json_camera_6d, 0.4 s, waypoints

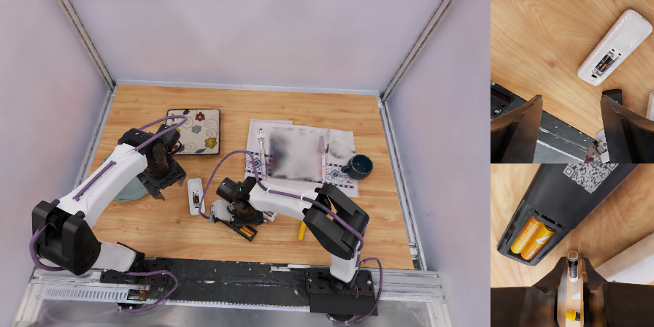R 34 189 944, -5 48 88, -5 -88 48, 9. L -226 76 864, -13 36 92, 73 -59 33, 58. Camera 937, 1 -47 -88
{"right": {"position": [0.034, 0.189, 0.944], "rotation": [-0.997, 0.019, -0.071, -0.051, -0.877, 0.478], "gripper": 0.009}, "left": {"position": [-0.226, 0.076, 0.864], "rotation": [-0.667, -0.721, 0.190, 0.734, -0.591, 0.333], "gripper": 0.058}}

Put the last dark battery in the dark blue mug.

{"right": {"position": [0.035, 0.191, 0.946], "rotation": [-0.998, 0.023, -0.063, -0.051, -0.874, 0.482], "gripper": 0.024}, "left": {"position": [-0.226, 0.076, 0.864], "rotation": [-0.666, -0.721, 0.189, 0.734, -0.591, 0.334], "gripper": 0.058}}
